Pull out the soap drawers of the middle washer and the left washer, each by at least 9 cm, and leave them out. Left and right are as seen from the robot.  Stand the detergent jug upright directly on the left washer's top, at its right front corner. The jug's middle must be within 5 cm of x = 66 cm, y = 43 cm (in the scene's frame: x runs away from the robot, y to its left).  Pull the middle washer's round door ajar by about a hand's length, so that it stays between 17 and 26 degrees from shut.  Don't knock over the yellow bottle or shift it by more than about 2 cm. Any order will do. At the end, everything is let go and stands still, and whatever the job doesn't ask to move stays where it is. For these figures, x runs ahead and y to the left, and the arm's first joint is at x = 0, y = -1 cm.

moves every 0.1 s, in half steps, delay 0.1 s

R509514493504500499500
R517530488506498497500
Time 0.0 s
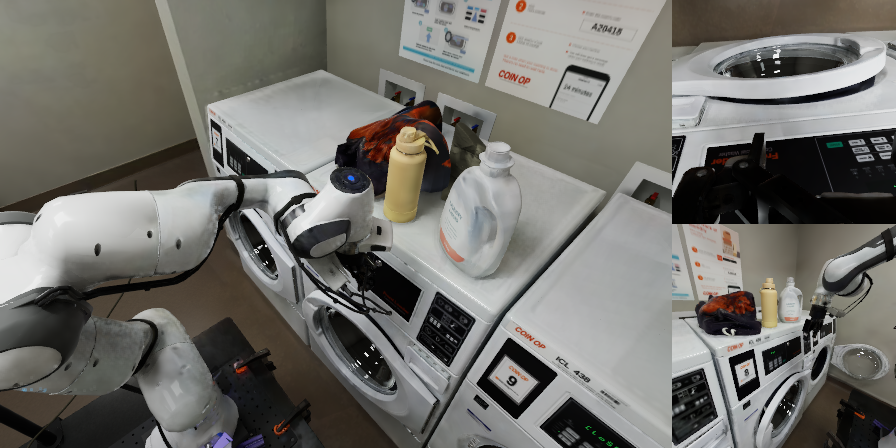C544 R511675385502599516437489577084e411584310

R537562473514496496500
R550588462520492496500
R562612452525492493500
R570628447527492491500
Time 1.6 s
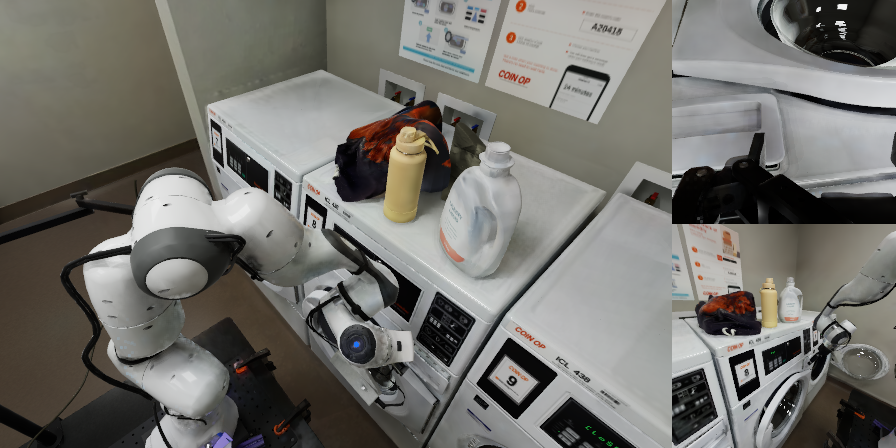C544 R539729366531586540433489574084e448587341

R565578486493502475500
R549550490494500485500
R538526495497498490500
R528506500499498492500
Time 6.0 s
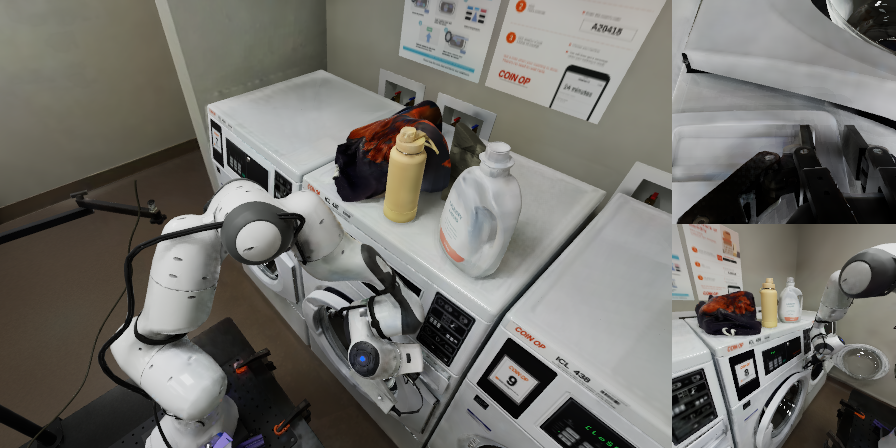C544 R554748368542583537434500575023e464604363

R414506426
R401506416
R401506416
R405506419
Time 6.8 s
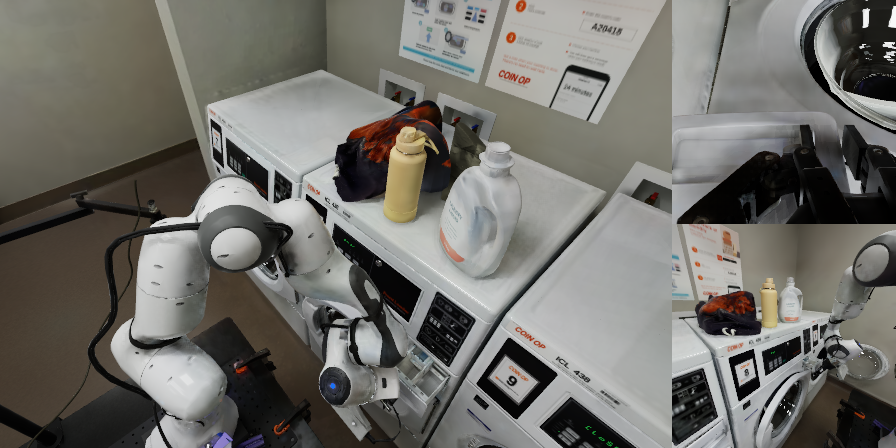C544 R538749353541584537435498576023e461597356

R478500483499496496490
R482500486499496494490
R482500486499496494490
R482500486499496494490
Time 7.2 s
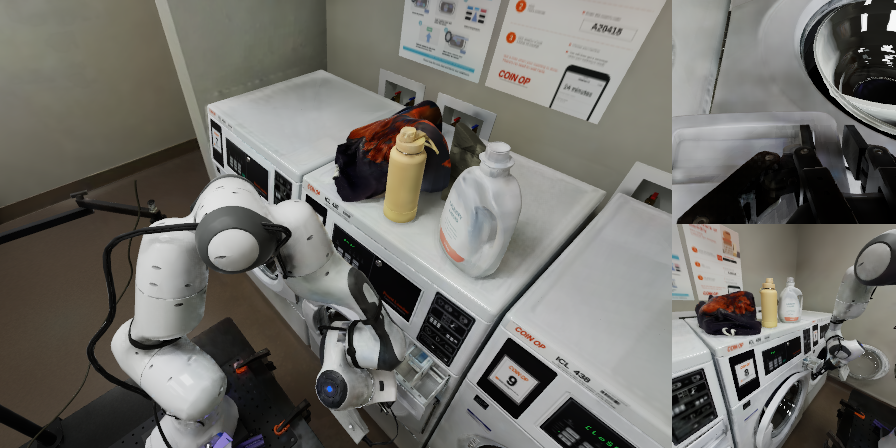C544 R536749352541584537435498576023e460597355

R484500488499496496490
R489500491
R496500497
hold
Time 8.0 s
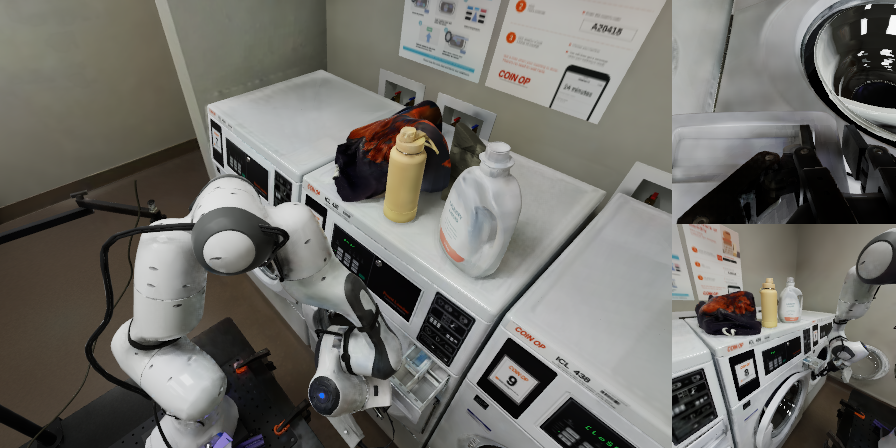C544 R534750350542583537434499575023e460596354

R503500506
R505500505
R503500506
R505498505
R489496491501498504520
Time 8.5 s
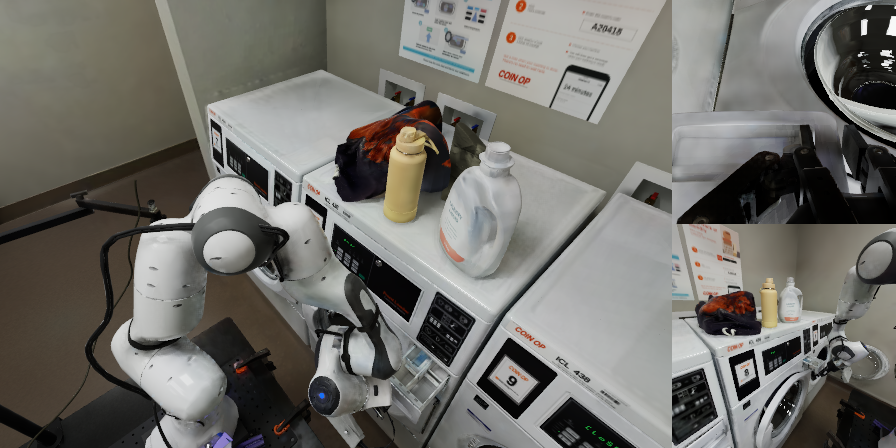C544 R534750350542583537434500575023e460596354

R473494477499496508520
R455474465500492518522
R448452452501494524513
R463402462504498530512
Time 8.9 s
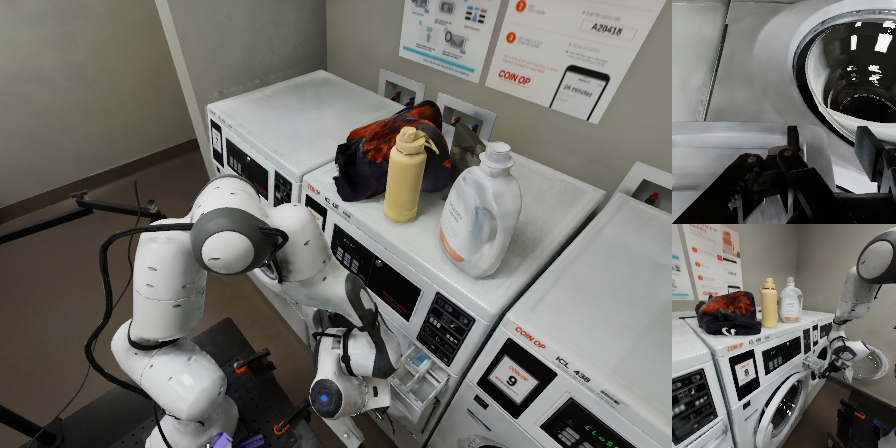C544 R530750348535586538429498570043e459595352

R481358478508502529507
R496320501511506525512e338422252
R504294514513510521507e306440240
R503276524514516512510e280464256
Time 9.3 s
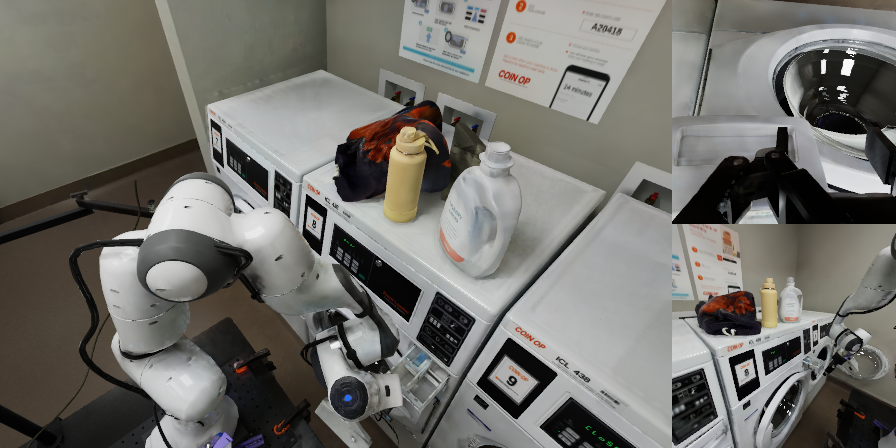C544 R526738344518591538425488565057e449587336

R505258528515522504500e262486288
R510242531513528492507e246504326
R508232535512534484500e241522367
R502238534514536480509e256536406
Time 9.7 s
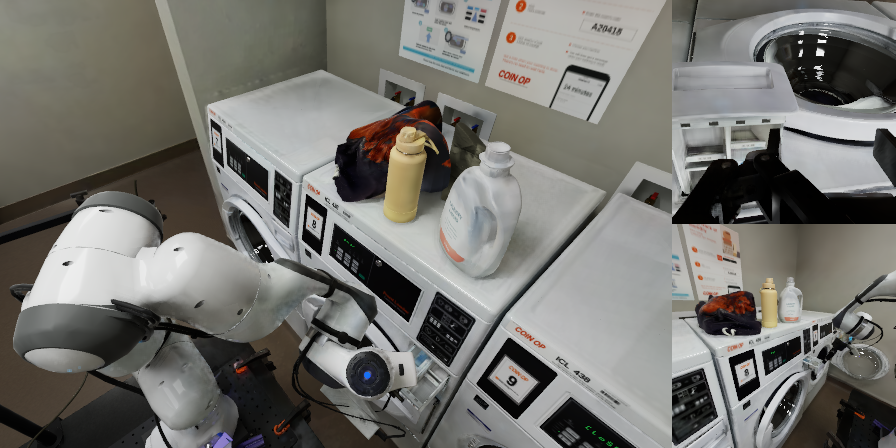C544 R529709350516590541427482567068e425584313

R494262531514534482500
R487296528512532486508
R489318528511532489500
R502328530509530489506
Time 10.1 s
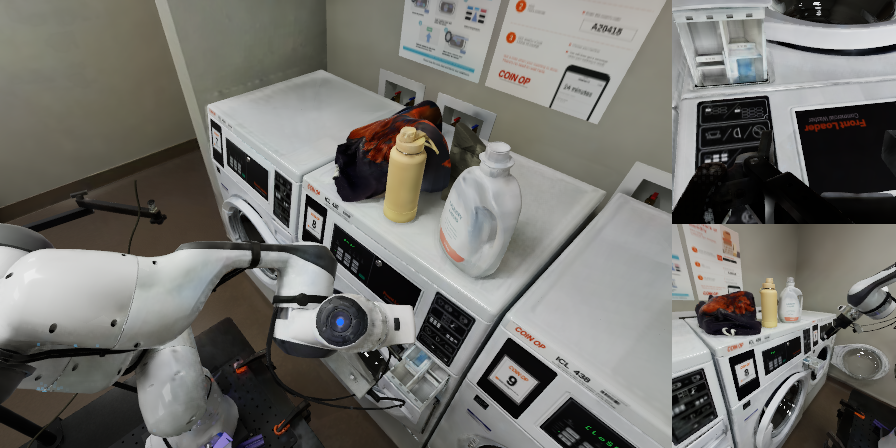C544 R530678355530585544433486573076e401588304

R514328534509530489500
R531330538510528487505
R544332543510528487500
R559340549510528485500
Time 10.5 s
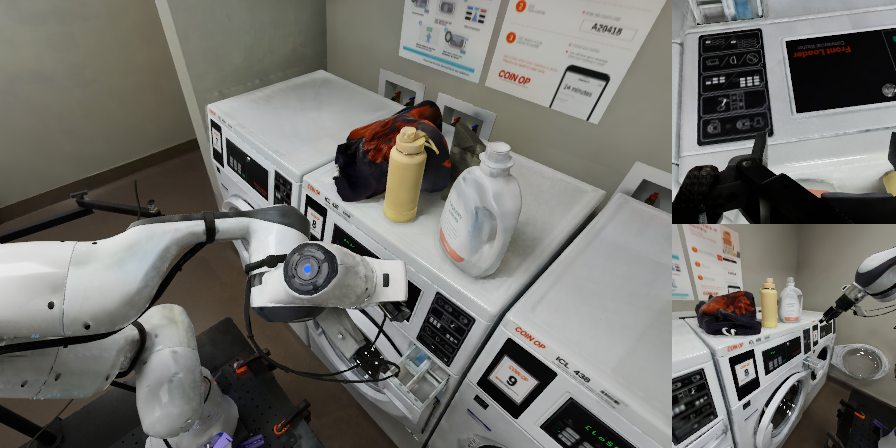C544 R531653362543578545438490578082e389592304

R573346555512528482500
R590354561511526478500
R607362565511526474500
R620368570513526474500
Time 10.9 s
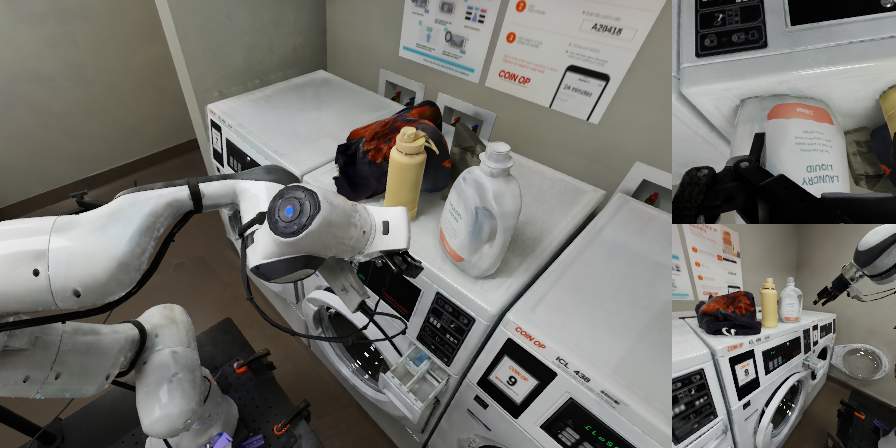C544 R539629371556570545443494582083e390591308

R626372575513526474500
R631372576513524474500
R633372578515524472500
R628378575515522474500
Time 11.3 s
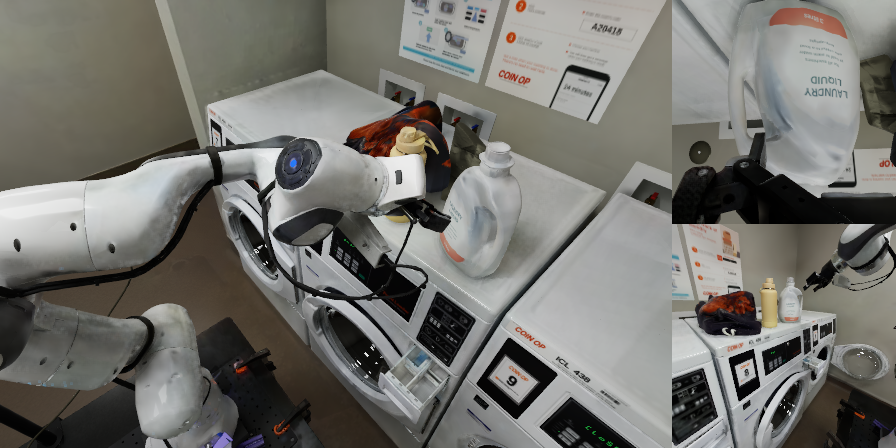C544 R552610382570557542448500586083e399586315

R622386569515522476500
R602408554514518482500
R584426542514516486500
R560450525513512492500
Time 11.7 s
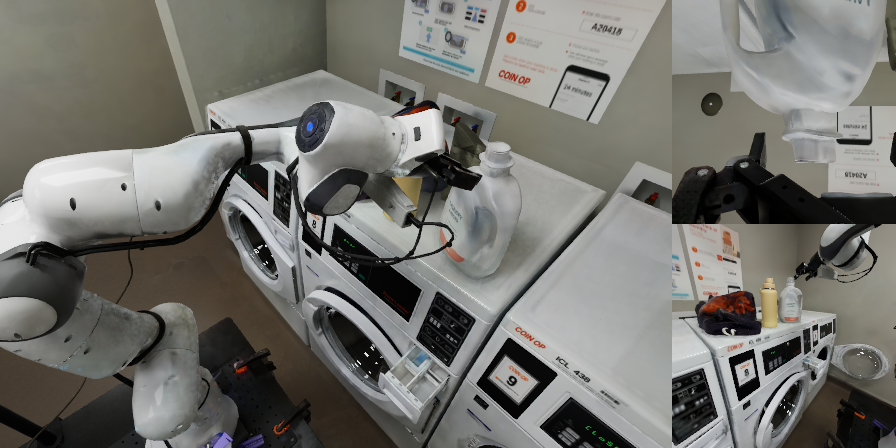C544 R566596392580546539454504589083e409583323

R540468513512510498500
R527478505512508500500
R520482501512508500500
R516486502510508501500
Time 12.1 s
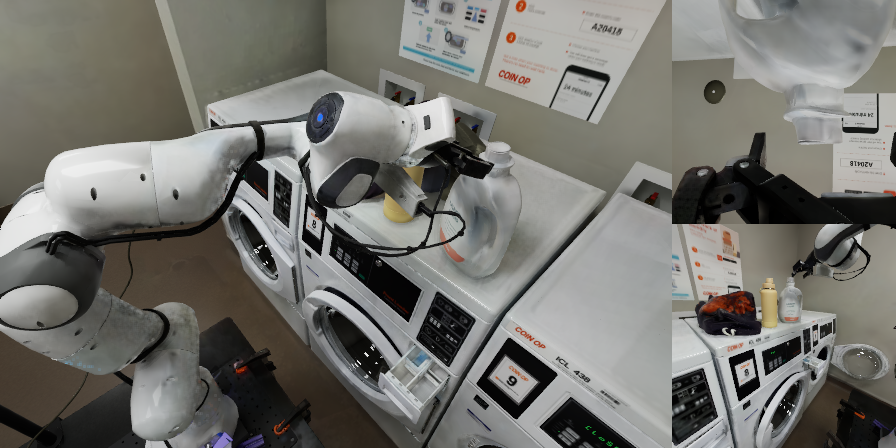C544 R570592394581544539455504589083e413582326

R516488502510508501500
R516490502510506503500
R512494502508504503500
R508496501504502501500
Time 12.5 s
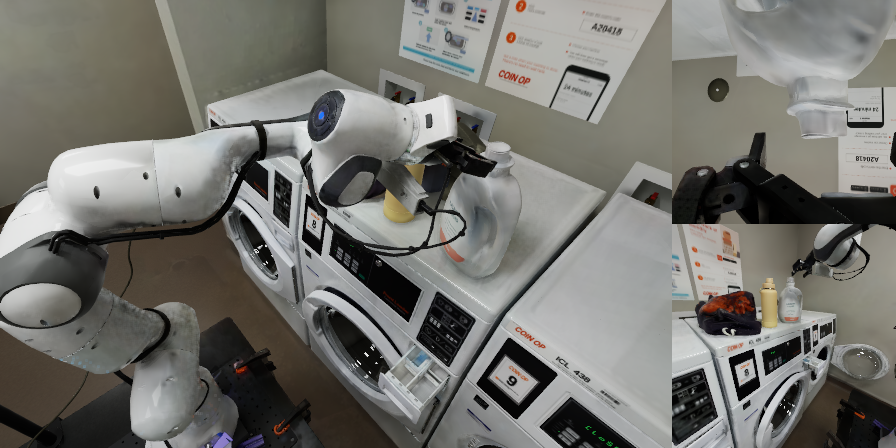C544 R572591394582543538458501591083e414582326

hold
hold
hold
hold
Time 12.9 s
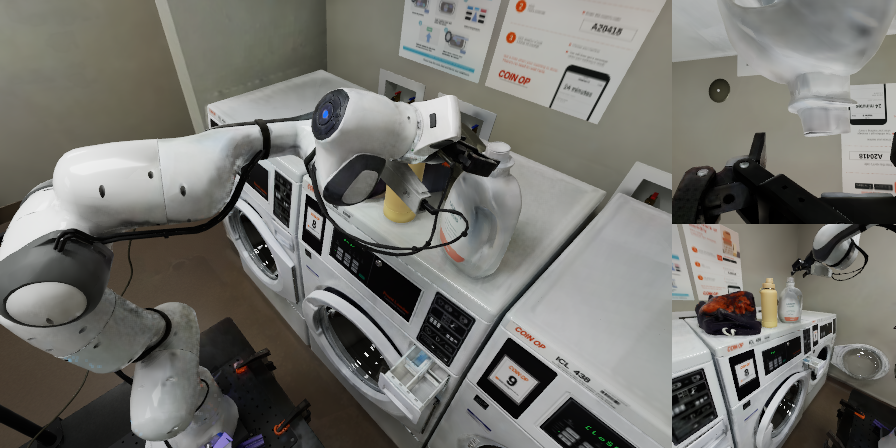C544 R572591394582542538458500591083e416582326

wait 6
R507508505
R515516510
R535530522
R552540532
R563542538
R568538542
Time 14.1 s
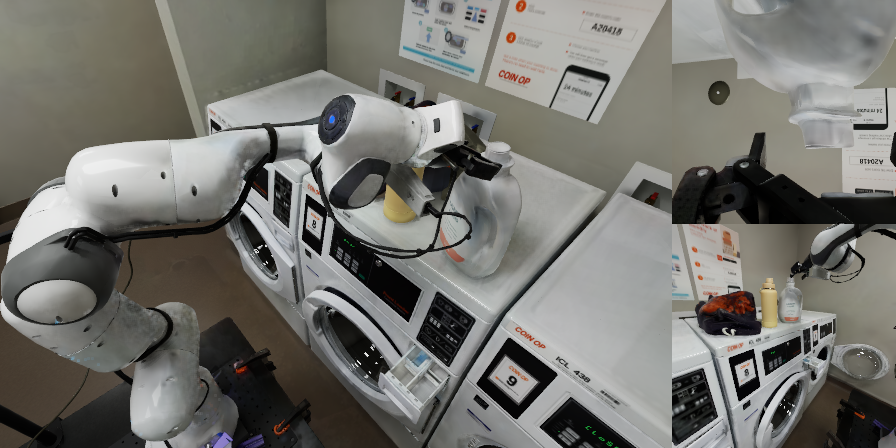C544 R576595396582543538458501591083e420582328

R567530538
R567526536
R558518531
R550514528
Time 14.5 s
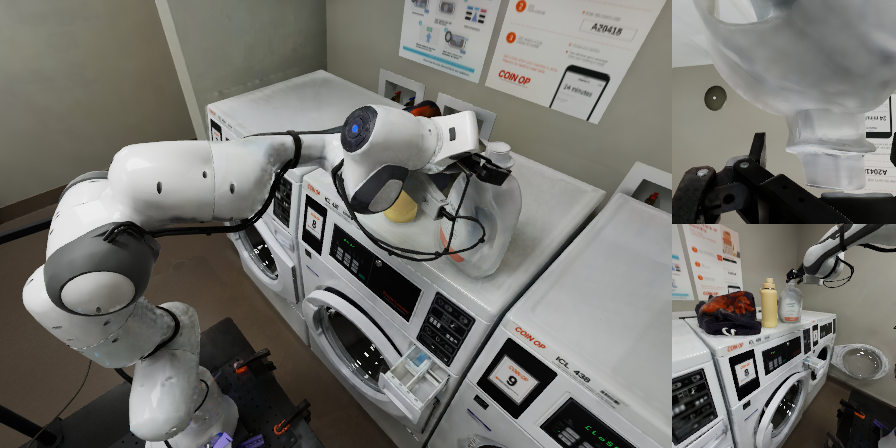C544 R584601400582543537458501591083e428582330

R537506520
R524500515
R513496510
R509494509
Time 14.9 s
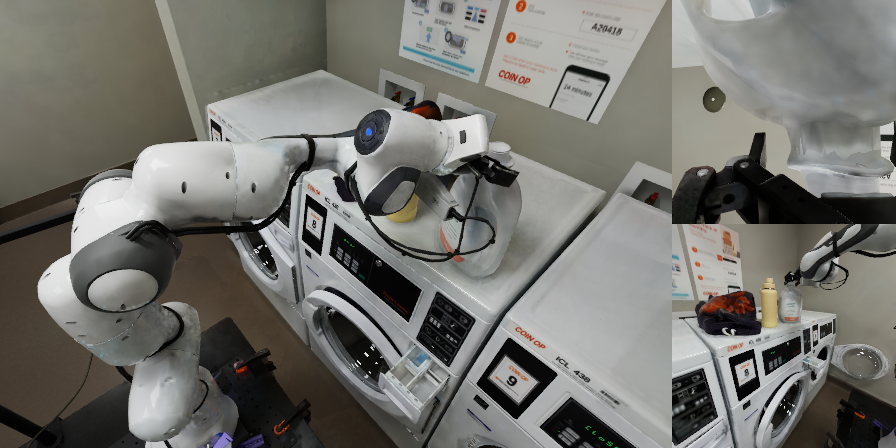C544 R588602402582543538458501591083e433582332

R507496509
R507498507
R505500507
R505502505
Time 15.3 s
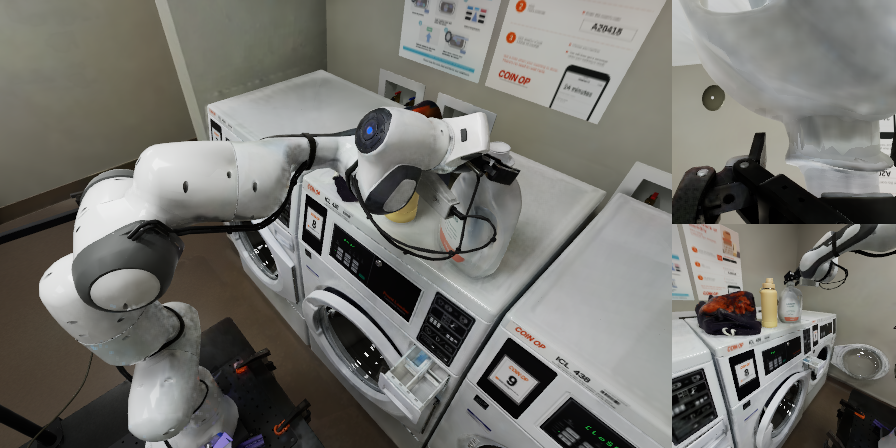C544 R588601402582543538458501591083e433582332

R504500503
hold
hold
hold
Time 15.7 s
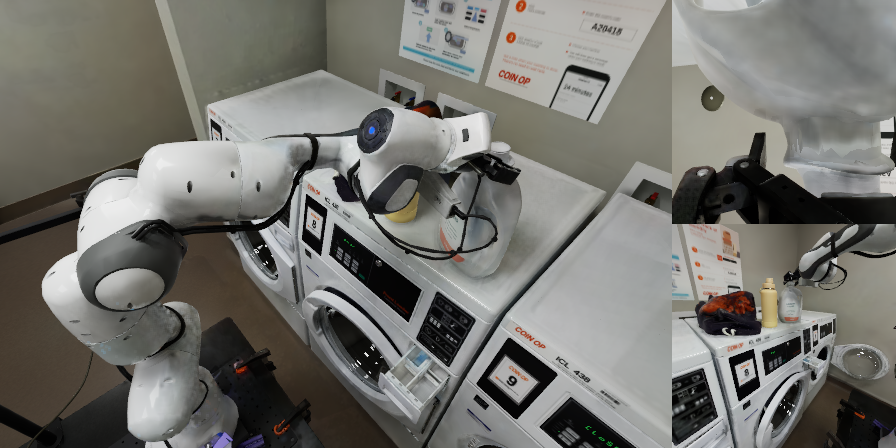C544 R589601403582543538458500591083e434583332

hold
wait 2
R498500498500500500460
R498500498500500500460
R498502498500500500460
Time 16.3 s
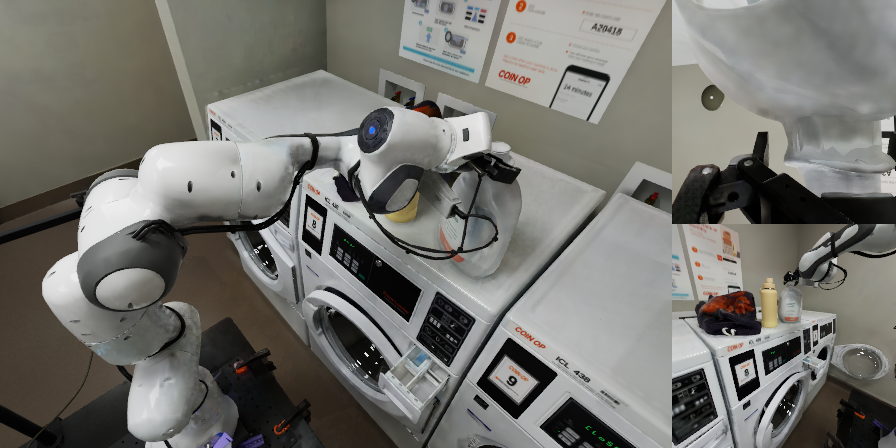C544 R589601403582542538458500591075e434583332

R498502498500500500460
R498504498500500502460
R498504498500500502460
R498504498500500502460
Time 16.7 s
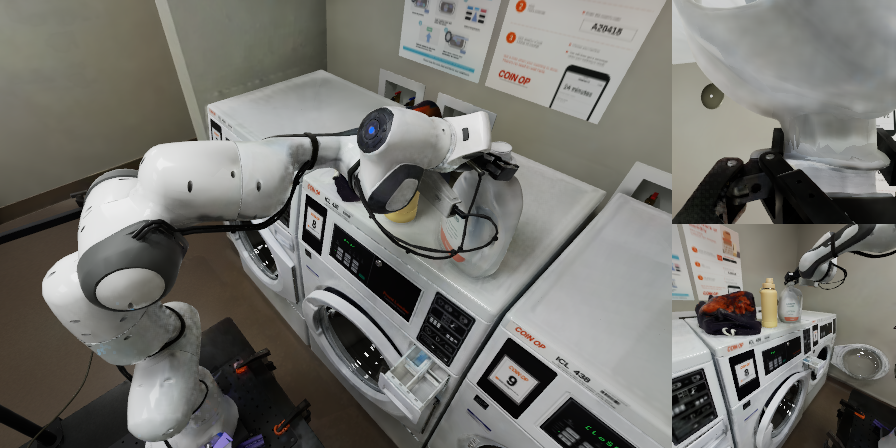C544 R589601403582542538458500591059e434583332

R498504498500500502460
R498504498
R498504498
R498504498
R498504498
R494490497
R491476495
R485452492
R481428490
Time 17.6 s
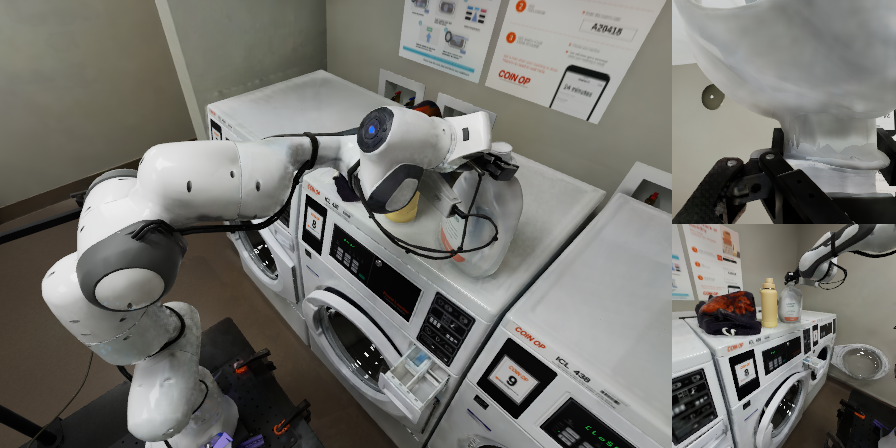C544 R589601403582543538458500591059e434582332

R481416492
R481408496
R486422500501498494490
R492438503501498494490
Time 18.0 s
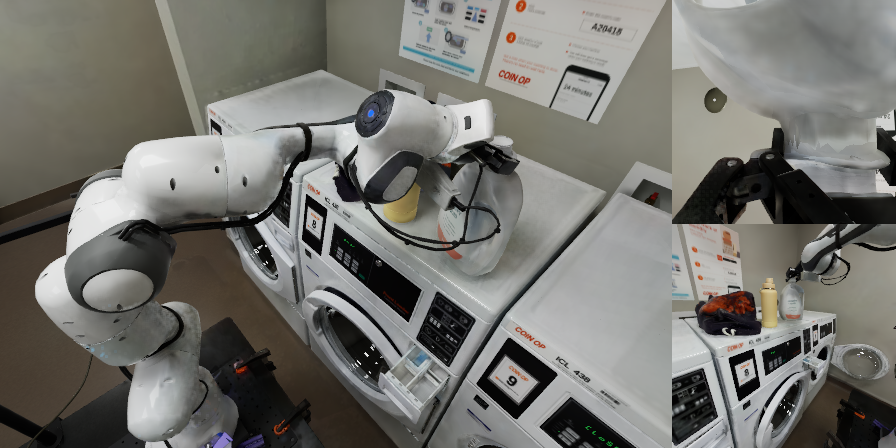C544 R587596401581545537458499591059e432582331

R496452502501498494490
R499458504501498494490
R499458504503498494490
R499458504503498492490
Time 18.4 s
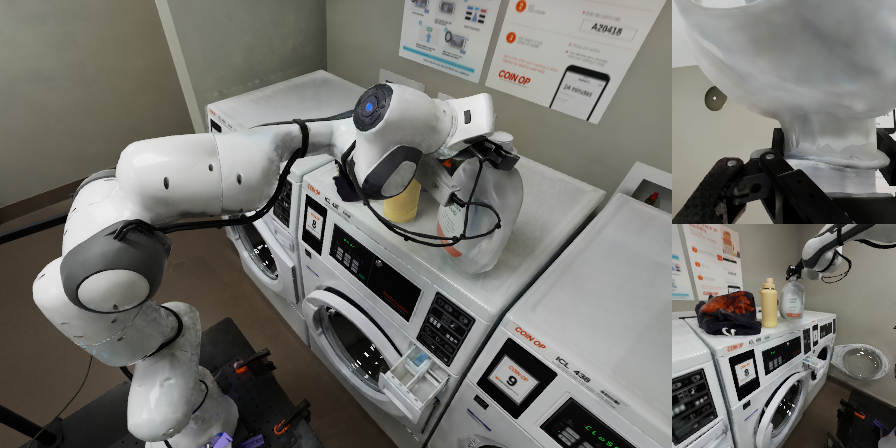C544 R586594401581545537458499591059e431582331

R499462504501498494490
R499472504499498494490
R500484502
hold
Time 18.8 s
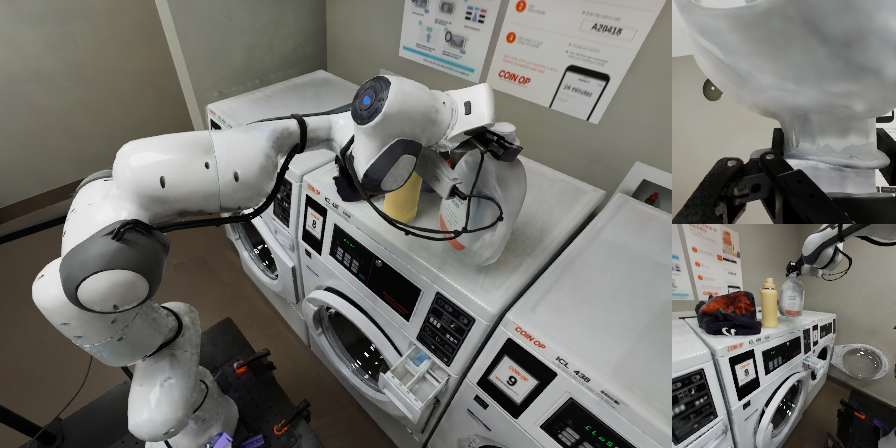C544 R586589402582542538458499591059e431582331

hold
R502504498
R500506500
R500506500
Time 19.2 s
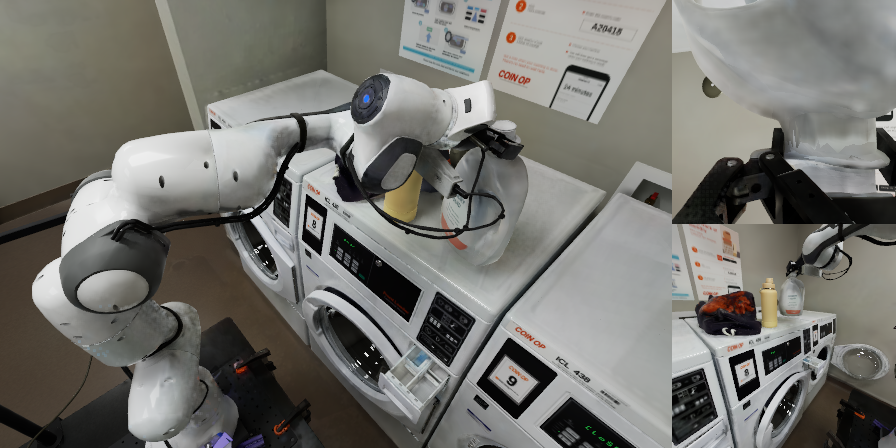C544 R586588401582542538458500591059e430582331

R500506502
R500506500
R500504500
R500504500
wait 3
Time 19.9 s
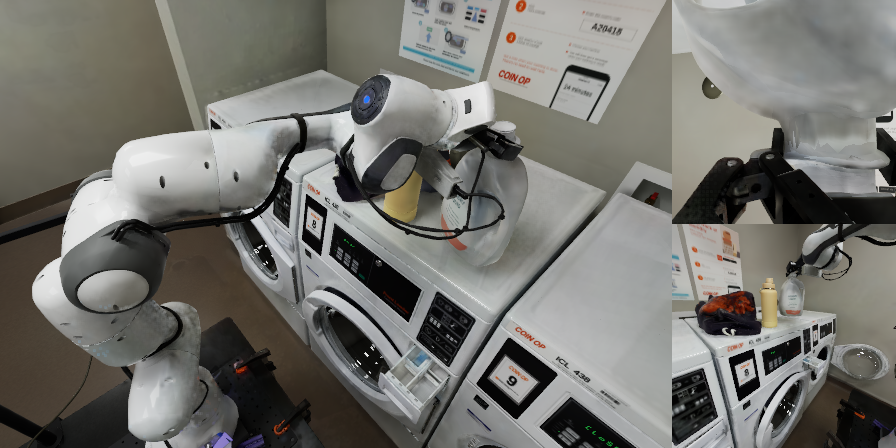C544 R586589401582543538458500591059e430582331

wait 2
R485488490500498500490
R469478480500496500490
R436454456500492500490
R403436436500488500490
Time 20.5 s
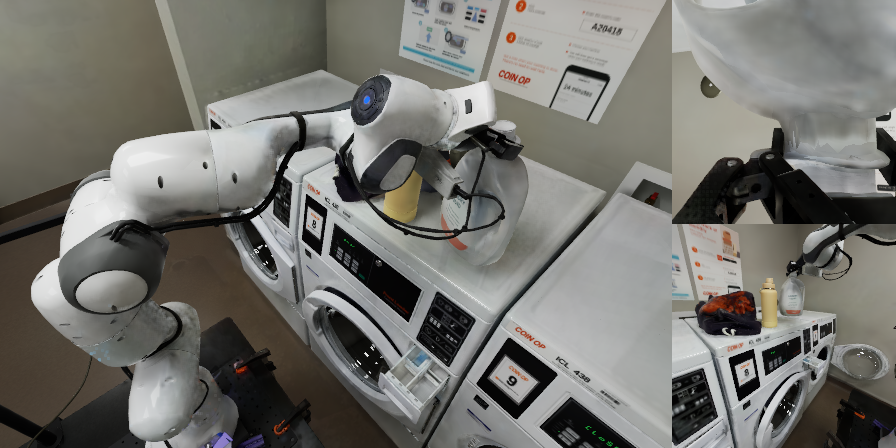C544 R585587400581542540456500590059e427582329

R371420418500486500490
R349412408498484502490
R334412418498480502490
R328416431500476502490
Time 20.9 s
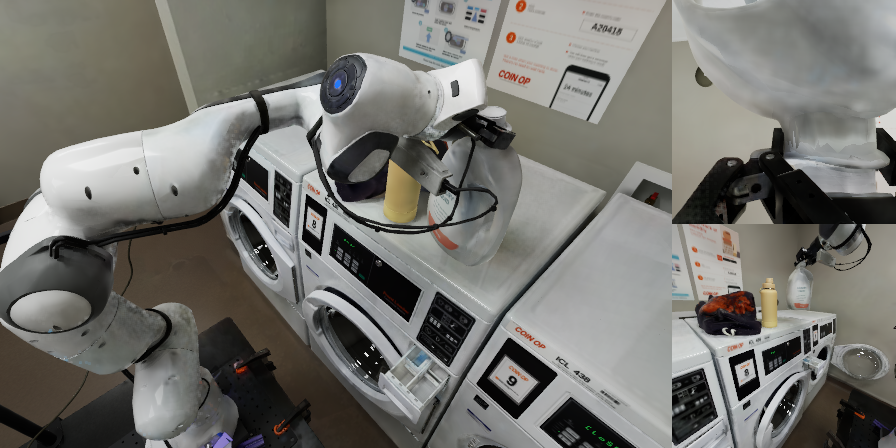C544 R571575390579542545451500587059e416582323

R325422468500470502490
R326428498500468502490
R334438541500464500490
R342444570500462500490
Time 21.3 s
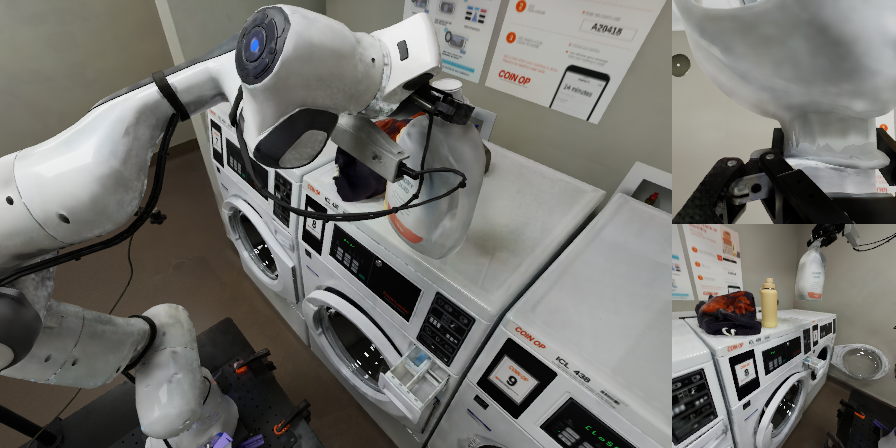C544 R546560384572542556439500579059e400586313

R355452599500462500490
R367456615500462502490
R379458630500464502490
R386458637498466502490
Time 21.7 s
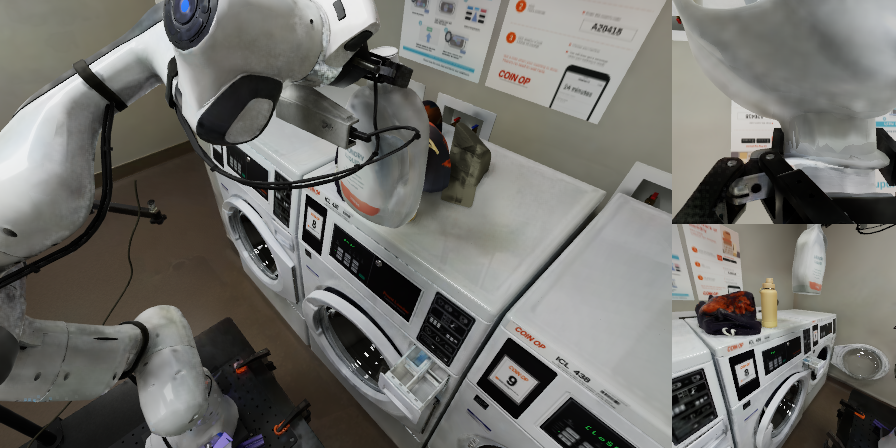C544 R520552400557542570423500563059e394589307

R397462646498470500490
R404464651500474502490
R415470660501480504490
R424476667503482506490
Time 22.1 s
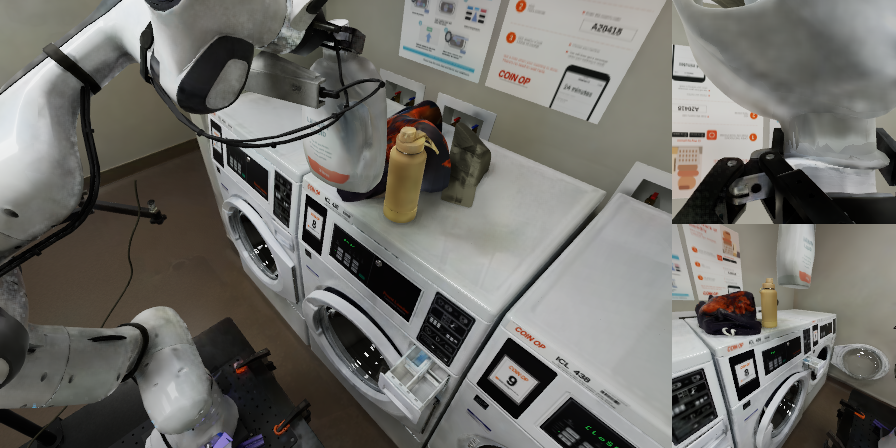C544 R504549418547542578414502551059e395589307

R435480673503488506490
R446482678505492505490
R455484683504494503490
R462486682
